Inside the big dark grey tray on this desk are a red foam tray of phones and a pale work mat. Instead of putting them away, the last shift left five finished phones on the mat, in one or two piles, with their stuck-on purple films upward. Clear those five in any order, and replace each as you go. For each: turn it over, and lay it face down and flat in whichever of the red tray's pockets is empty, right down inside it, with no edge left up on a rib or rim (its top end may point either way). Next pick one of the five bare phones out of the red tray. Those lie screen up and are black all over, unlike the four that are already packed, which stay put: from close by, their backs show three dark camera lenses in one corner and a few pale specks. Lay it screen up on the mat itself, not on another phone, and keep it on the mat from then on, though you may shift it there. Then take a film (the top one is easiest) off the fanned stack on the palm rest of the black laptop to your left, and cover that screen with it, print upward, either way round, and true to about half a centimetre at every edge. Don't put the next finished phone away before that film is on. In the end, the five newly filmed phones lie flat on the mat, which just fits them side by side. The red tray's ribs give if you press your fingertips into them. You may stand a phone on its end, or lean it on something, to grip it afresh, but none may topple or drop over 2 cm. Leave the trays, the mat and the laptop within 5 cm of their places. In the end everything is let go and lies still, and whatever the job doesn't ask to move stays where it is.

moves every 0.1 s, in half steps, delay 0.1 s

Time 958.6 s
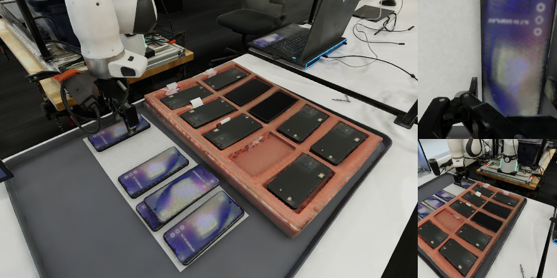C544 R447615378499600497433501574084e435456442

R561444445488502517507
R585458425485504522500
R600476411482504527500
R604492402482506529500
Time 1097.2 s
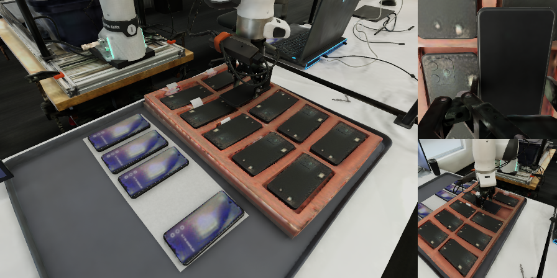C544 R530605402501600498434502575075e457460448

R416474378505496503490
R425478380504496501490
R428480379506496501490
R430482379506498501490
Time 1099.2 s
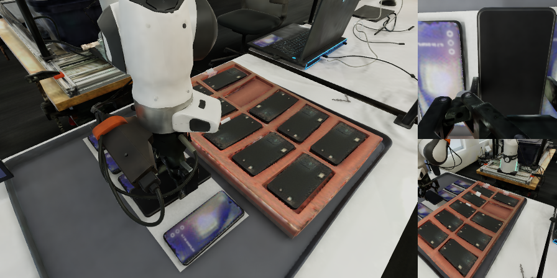C544 R486612326497600497435500576075e444482418

R513520503505496495490
R514502499503496493490
R512486497501496494490
R509478496501496496490
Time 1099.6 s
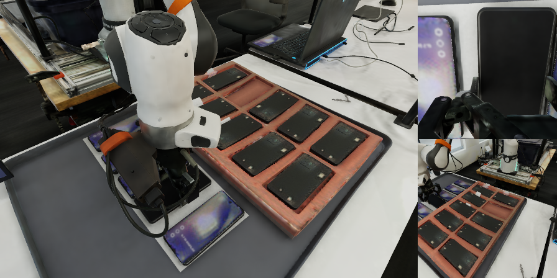C544 R487618327498600498435500576075e445486416

R508474498
R508474498
R506476499
R507478503
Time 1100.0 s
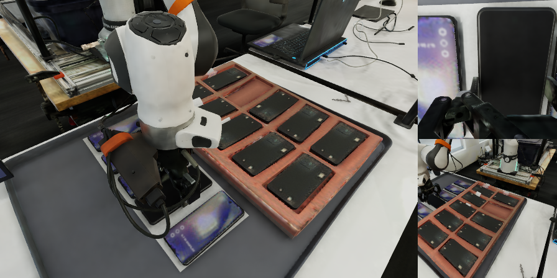C544 R487617325499600497434501575075e445486416

R504482507
R502484510
R498488511
R498492511
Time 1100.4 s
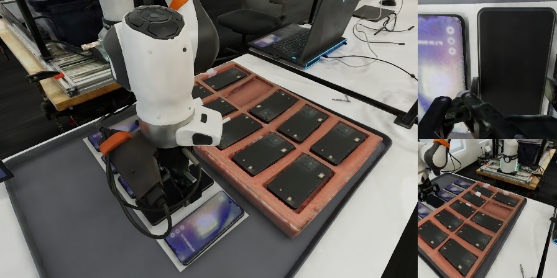C544 R488615325500600498433501575075e445486416

R498496509
R497500507
R497502505
R497504503
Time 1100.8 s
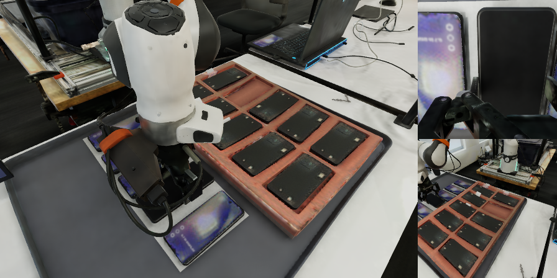C544 R488614326499600499433500575075e445485417

R497502503
R497502503
hold
hold
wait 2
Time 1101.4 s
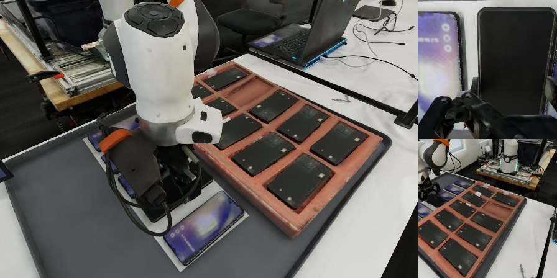C544 R488614326499600500434500575075e445485417

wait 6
R503512495
R505518495
R505522495
R506528492
R506532490
R506532490
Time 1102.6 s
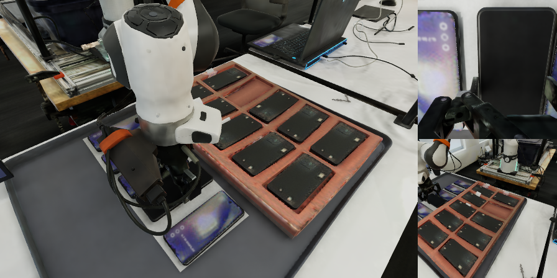C544 R488616327500600500434500575075e445485416

R506532488
R506530488
R505528486
R505522485
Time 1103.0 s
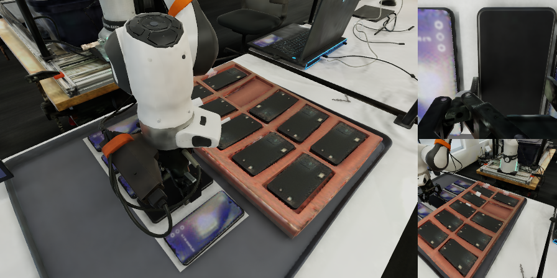C544 R488618328500600500434500575075e445486416

R505518485
R505516485
R505514485
R505514485
R505514485
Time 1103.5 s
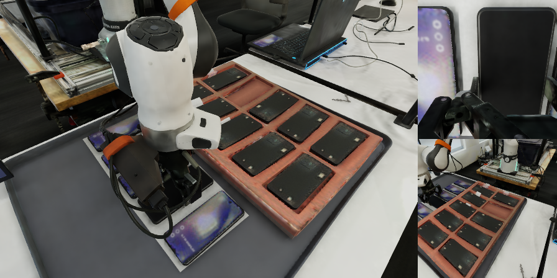C544 R488619328500600500434500575075e445487415

R503510485
R503506487
R502504491
R499504496
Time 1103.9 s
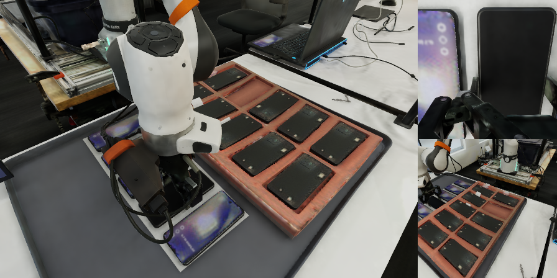C544 R489620326501600499434501575075e445488415

R498504499
R498504500
R498504500
R496504501
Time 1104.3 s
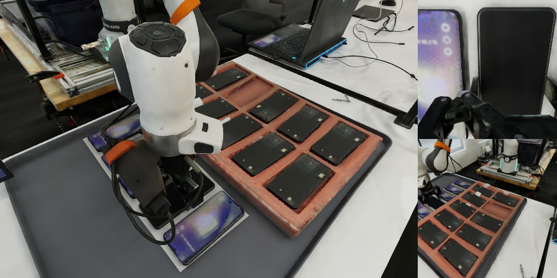C544 R489620326500600499433501574075e445489415

R496504501
R496504501
R496504501
R496504501
R496504501
R496504501500502498514
R496502501500502498506
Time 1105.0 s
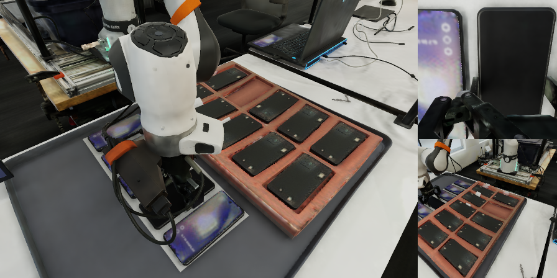C544 R489621325500600499433500575078e446489415

R497504503500502498506
R500500502
R507494503
R507492503
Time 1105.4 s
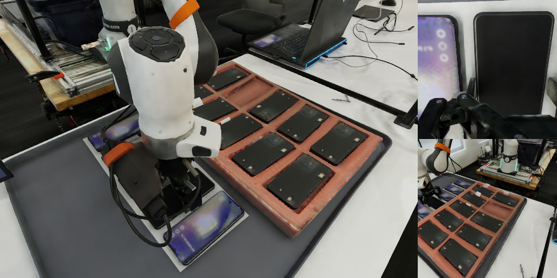C544 R488622325499600499434500575081e446490414

R507492503
R507492503
R505494505
R502494508
R502486508
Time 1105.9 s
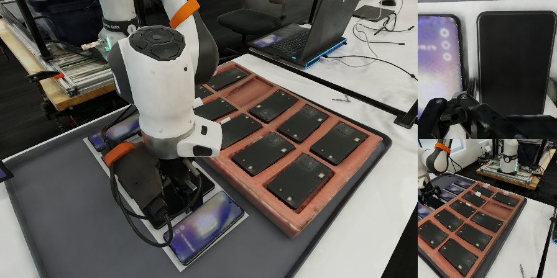C544 R488621325500600498434501575081e445489414

R500476510
R498454511
R494432512
R501400533
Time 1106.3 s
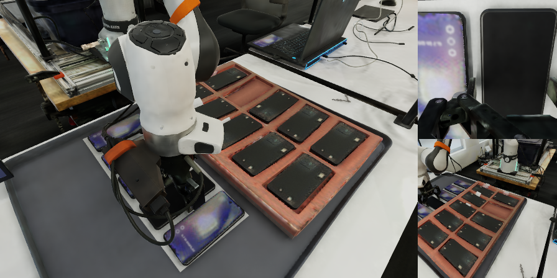C544 R490618324501600497434503575081e445487416

R507376558
R520392604507498503500
R531416643507500504500
R538452672509500504500
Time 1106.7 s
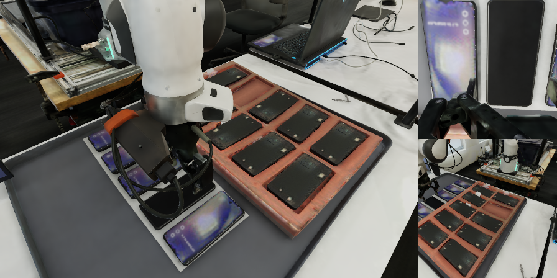C544 R495603330502600496433504574081e445477422

R541476682507502504500
R542488679
R541492675
R538490670500502502500
